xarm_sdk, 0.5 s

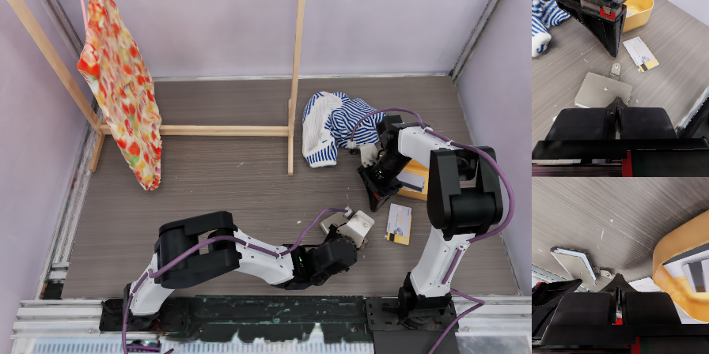R 271 -255 27, -7 24 -97, 45 -86 -25, 0. L 171 -184 39, 65 -62 -44, -68 -73 2, 0. Camera -172 0 960, 50 2 -87, 0 -100 -3
right.set_servo_cartesian([271.3, -255.0, 27.3, -165.7, -2.5, 27.0])
right.set_gripper_position(0)
left.set_servo_cartesian([170.5, -184.0, 39.3, 177.3, -64.1, -40.4])
left.set_gripper_position(0)

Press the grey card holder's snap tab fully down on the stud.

right.set_servo_cartesian([250.3, -243.8, 21.8, -164.4, 0.3, 27.3])
left.set_servo_cartesian([167.8, -178.4, 29.7, 179.5, -62.2, -42.9])
